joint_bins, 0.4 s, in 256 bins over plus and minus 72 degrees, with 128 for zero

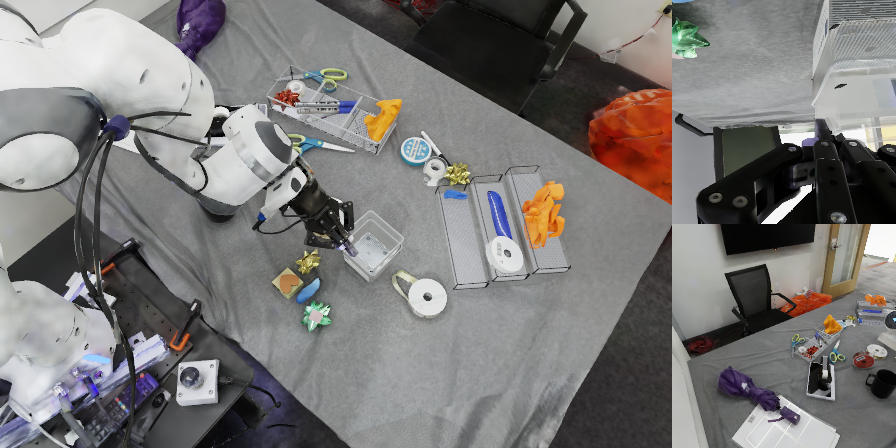R joints -21 26 6 -129 -87 125 154, 477 -294 119, -1 -82 -58, 99 -7 8, 3. Camera 166 -514 985, 35 29 -89, 64 -77 0

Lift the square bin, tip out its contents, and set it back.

128 130 127 129 127 128 130 0
